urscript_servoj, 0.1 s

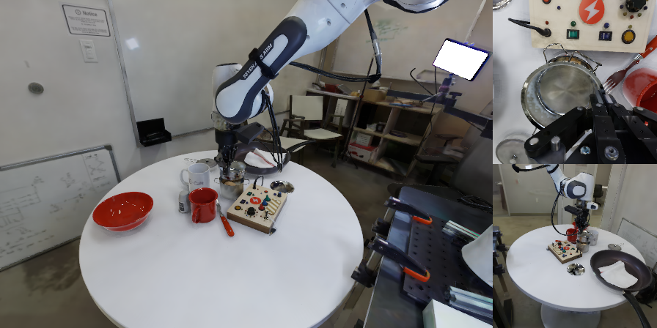R joints 0 49 4 -92 -6 141 -8, 682 47 117, -1 0 -100, -26 97 0, 4. Camera 235 524 498, 54 -70 -47, -78 -62 5
servoj([-0.0045, 0.8537, 0.0764, -1.6098, -0.1073, 2.4551, -0.1340])
rq_move(244)

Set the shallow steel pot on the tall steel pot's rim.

servoj([-0.0010, 0.8813, 0.0708, -1.6013, -0.1125, 2.4782, -0.1293])
rq_move(255)
